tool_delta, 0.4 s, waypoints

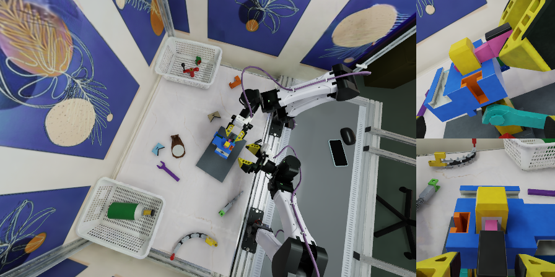R 106 671 164, -52 29 -80, -84 0 54, 34. L 158 677 92, -83 15 53, 54 41 73, 78. Camera 847, -1 97 23, 100 1 0

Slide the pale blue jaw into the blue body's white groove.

R512481451494506494501 L541413551481487492511
